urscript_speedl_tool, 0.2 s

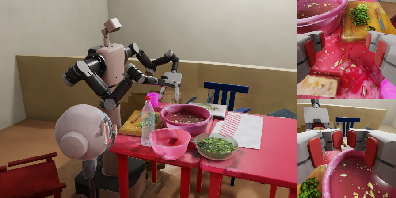R 179 556 1798, 54 33 78, 83 -7 -55, 13. L 151 737 1998, -21 57 -79, -96 2 27, 105. Camera 844, 0 34 94, 100 0 0

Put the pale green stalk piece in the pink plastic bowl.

speedl(in_tool([0.041, 0.343, -0.262, -0.56, 0.11, 0.38]), a=5) # right
rq_move(224) # right
speedl(in_tool([0.000, 0.000, 0.000, 0.00, 0.00, 0.00]), a=5) # left
rq_move(0) # left
